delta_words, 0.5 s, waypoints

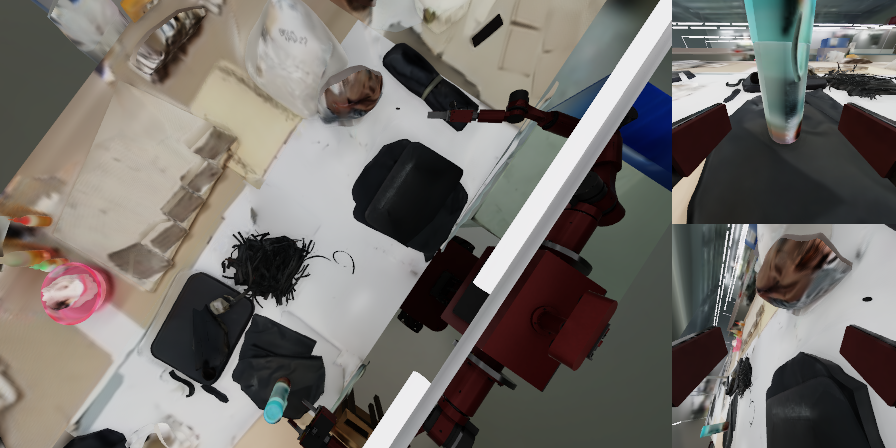R 392 1063 486, -91 37 20, 42 81 40, 92. L -159 1166 -741, -81 18 56, 57 -1 82, 92. Camera 1290, 0 100 4, 100 0 0

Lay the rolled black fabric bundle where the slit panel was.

R right 46 down 47 away 138 tipnear 18 cw 27 tipleft 2 open 1 L right 1 down 1 near 2 tipaway 0 open 1
